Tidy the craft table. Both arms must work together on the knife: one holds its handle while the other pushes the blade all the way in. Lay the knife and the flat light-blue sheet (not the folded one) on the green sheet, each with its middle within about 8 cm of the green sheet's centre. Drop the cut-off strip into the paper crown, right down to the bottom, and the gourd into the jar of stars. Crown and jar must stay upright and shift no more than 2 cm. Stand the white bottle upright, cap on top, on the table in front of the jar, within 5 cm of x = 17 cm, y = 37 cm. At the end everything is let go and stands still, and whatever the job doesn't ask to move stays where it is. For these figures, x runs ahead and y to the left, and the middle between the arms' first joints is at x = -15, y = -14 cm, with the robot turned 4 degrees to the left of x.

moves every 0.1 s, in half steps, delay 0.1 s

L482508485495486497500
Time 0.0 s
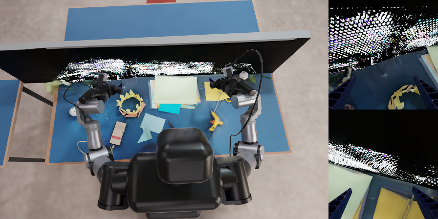C572 R577742386474555579595501531104e600723271 L420745380518559579597500477104e414728266

L463514470490470495500
L457516462487466494500
L460514463487466494500
L458516464487466494500
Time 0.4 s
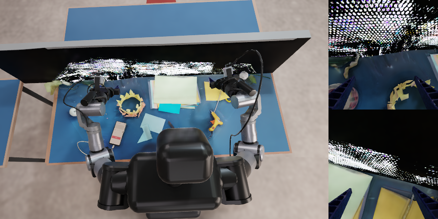C572 R577742386474555579595501531104e600723271 L412748374504565576600496498104e415730264

L460516463487466494500
L457516462487464494500
L458514464487464494500
L458514464487466492500
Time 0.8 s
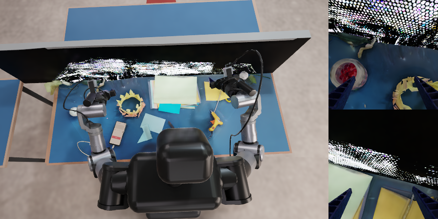C572 R577742386474555579595501531104e600723271 L402752364486573567596493528104e417731264

L461514465487466494500
L458516464487464494500
L460518463487466492500
L458518464487466492500
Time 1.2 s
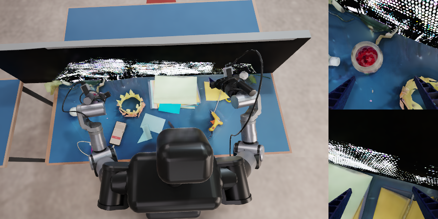C572 R577742386474555579595501531104e600723271 L393755357474580555585492552104e417730266

L456518464487464494500e486488509
L456516464487464494500e482486508
L457516462485466494500
L476510479492480496500
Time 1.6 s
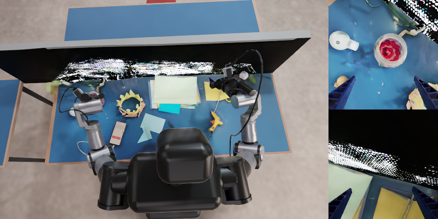C572 R577742386474555579595501531104e600723271 L385758350467585541571494571104e416729268

L477508481493482498500
L473510475492478496500
L473510477492478494500
L483506487495488497500e484488503
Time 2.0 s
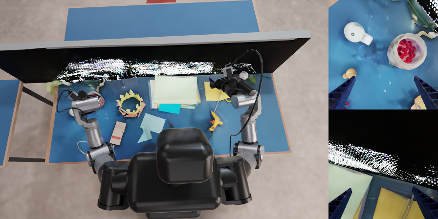C572 R577742386474555579595501531104e600723271 L379761344464588529558496582104e415727270

L486504490496490499500e483488499
L485506486496490499500
L487506487495490497500
L488504489497490497500
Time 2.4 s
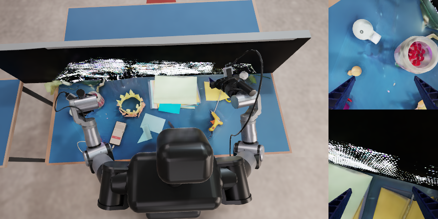C572 R577742386474555579595501531104e600723271 L377762342463590524552498585104e413726270

L489504491497490499500
L488504489496490499500
L489502491495490497500e484488501
L492502494497494499500e482488498
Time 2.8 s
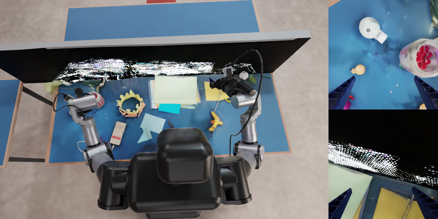C572 R577742386474555579595501531104e600723271 L375763340463591520546499589104e412725271

L494502496
L499502498
hold
hold
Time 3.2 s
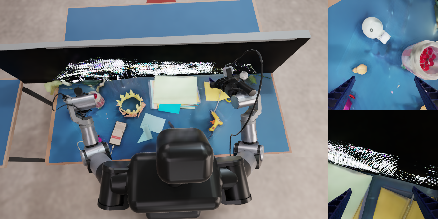C572 R577742386474555579595501531104e600723271 L374763340462591519545500589104e411724271

hold
L498508488501484502490
L494518475501466502490
L497524473498462501485
L497524478499464503490
L492522475496464506485
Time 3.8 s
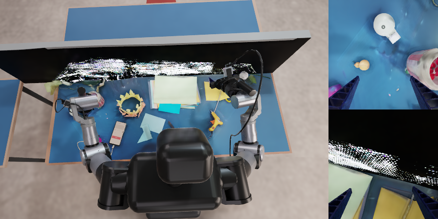C572 R577742386474555579595501531104e600723271 L373766336457590509520499598085e409722271

L497524478497462503490e468470500
L490522476496464506485
L495526480497464503490
L494524481499464503485
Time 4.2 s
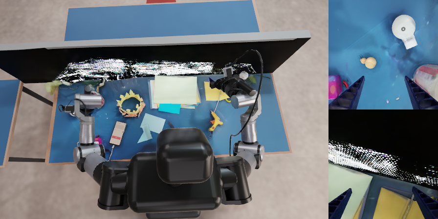C572 R577742386474555579595501531104e600723271 L372770332454589497496501600069e405719271

L496524482499462503490
L496526482497462503490
L495526480497464503494
L500518487498478501500
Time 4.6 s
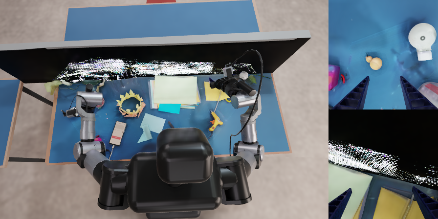C572 R577742386474555579595501531104e600723271 L371776328455588483465500594052e406717276

L501516491500480500500
L499518492501476502500e501490515
L501520491498478501500e501488515
L496510493498488501500
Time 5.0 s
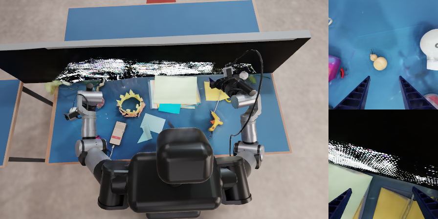C572 R577742386474555579595501531104e600723271 L371780326457587476452501587052e408716278

L498510494500488500500
L500512494501484502500
L503514495500482500500
L501514496500482500500
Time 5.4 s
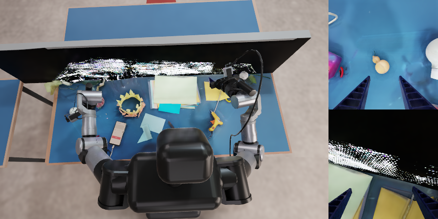C572 R577742386474555579595501531104e600723271 L370781325459587472444500583052e409715280

L501510496500486500500
L503506497
hold
hold
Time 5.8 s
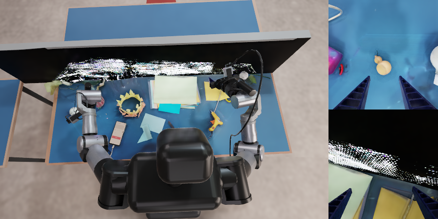C572 R577742386474555579595501531104e600723271 L370783324461587469438500579052e410715282

hold
L497520497
L494532494
L494534487
L495526491
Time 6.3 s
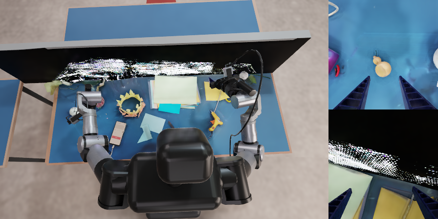C572 R577742386474555579595501531104e600723271 L369787324461587470438499578052e410715282

L495520491
L496516493
L496516493
L496516493
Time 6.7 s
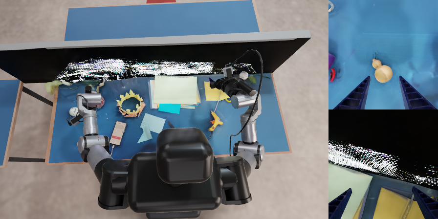C572 R577742386474555579595501531104e600723271 L368791323461587470438499578052e411716282

L496514493
L496514493
L496512493
L498506494498502501460
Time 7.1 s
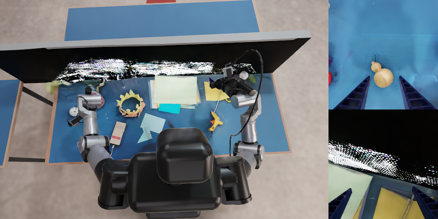C572 R577742386474555579595501531104e600723271 L367793322461587470438499578052e411716282

L501502497498502501460
L502502499498502501462
L502502499500500500468
L502500499500500500468
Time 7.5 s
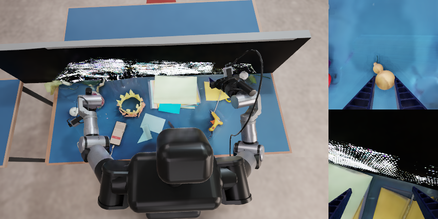C572 R577742386474555579595501531104e600723271 L367793322460587469438500578033e411716282

L502500499500500500468
hold
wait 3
L510458511503504501490
L519414525505508503490
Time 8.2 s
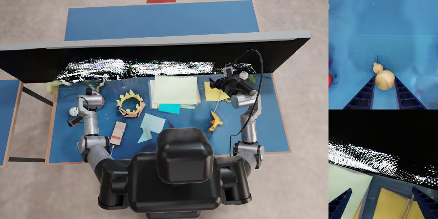C572 R577742386474555579595501531104e600723271 L369791321461587469439500579033e410716281

L514398552511514507490
L513406563514518510490
L515416575516520509490
L513424582514520510490
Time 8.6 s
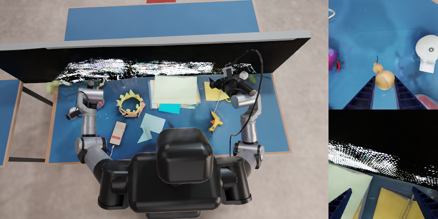C572 R577742386474555579595501531104e600723271 L372772333454587481448490585033e408713282

L517432587514518510490
L517436587514518510490
L516450579514518510490
L515462569511516509490
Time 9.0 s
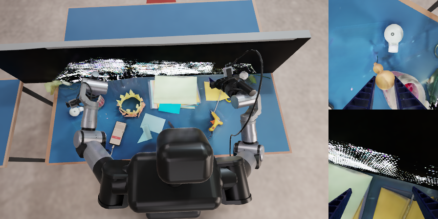C572 R577742386474555579595501531104e600723271 L376760350446584496460479589033e409707288

L512472555508512506490e503474522
L512484553506510504490e508474523
L504494549506508506490
L508500544506506504490
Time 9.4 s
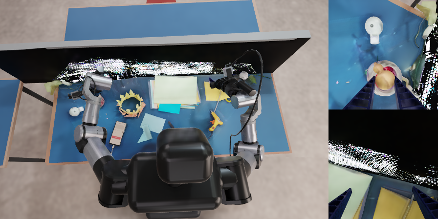C572 R577742386474555579595501531104e600723271 L379757362444583505468472591033e411704293

L505500534503506503490
L503498522
L499508511
L497514505
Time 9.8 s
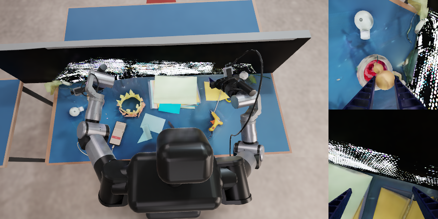C572 R577742386474555579595501531104e600723271 L380758366443582508470471591033e414703295

L498516501
L496514501
L498516501
L496514501
